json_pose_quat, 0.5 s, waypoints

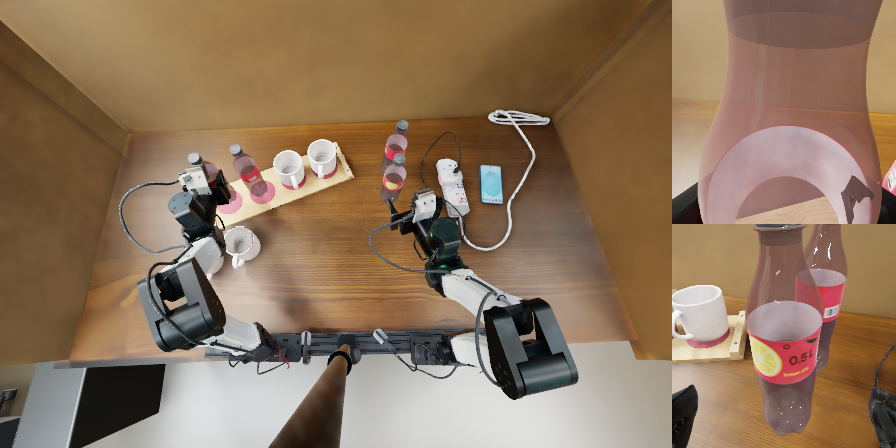R 396 -139 158, 92 32 -23, 33 -95 0, 93. L 462 418 173, 96 15 -22, 16 -99 0, 59. Camera 56 25 879, 34 4 -94, 1 -100 -4
{"right": {"position": [0.396, -0.139, 0.158], "rotation": [0.102, -0.774, -0.130, -0.612], "gripper": 0.093}, "left": {"position": [0.462, 0.418, 0.173], "rotation": [0.049, -0.779, -0.064, -0.622], "gripper": 0.059}}

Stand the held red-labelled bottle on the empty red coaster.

{"right": {"rotation": [0.101, -0.774, -0.130, -0.612], "gripper": 0.094}, "left": {"position": [0.460, 0.424, 0.159], "rotation": [0.057, -0.780, -0.076, -0.619], "gripper": 0.018}}
